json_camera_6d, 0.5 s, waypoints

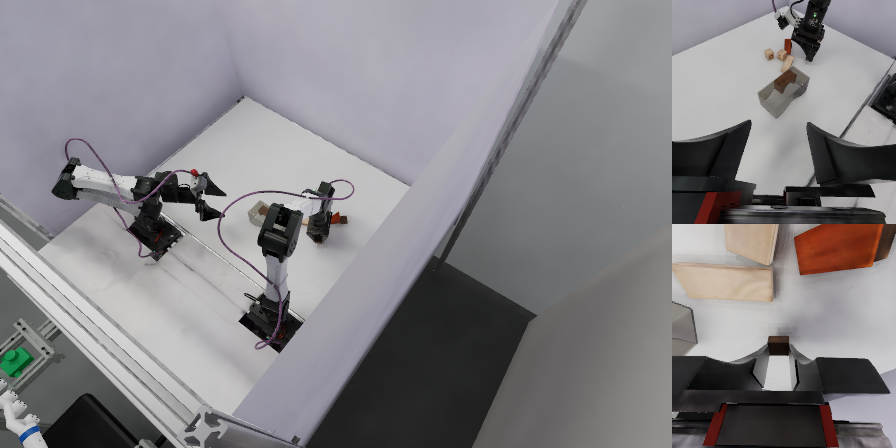R -64 54 1455, 4 41 91, 99 12 -9, 30. L -411 -74 1388, 96 5 28, 11 84 -53, 90. Camera 1301, 0 -52 -85
{"right": {"position": [-0.064, 0.054, 1.455], "rotation": [0.151, -0.904, 0.400, 0.988, 0.124, -0.094], "gripper": 0.030}, "left": {"position": [-0.411, -0.074, 1.388], "rotation": [0.260, -0.536, -0.803, 0.111, 0.843, -0.527], "gripper": 0.090}}

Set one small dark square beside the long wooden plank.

{"right": {"position": [-0.064, 0.058, 1.467], "rotation": [0.096, -0.920, 0.380, 0.995, 0.083, -0.052], "gripper": 0.023}, "left": {"position": [-0.410, -0.074, 1.388], "rotation": [0.260, -0.537, -0.803, 0.111, 0.842, -0.528], "gripper": 0.091}}
